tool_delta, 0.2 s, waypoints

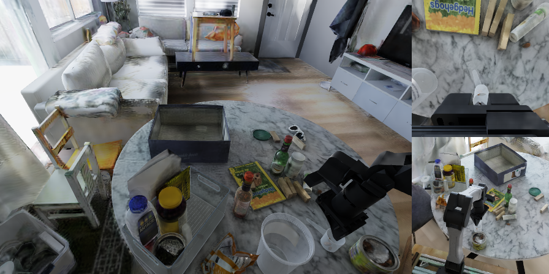R 378 520 255, -3 99 13, 91 -3 42, 5. Camera 583, 3 62 79, 100 -5 0

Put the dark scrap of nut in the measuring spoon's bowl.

R503507499503498497496
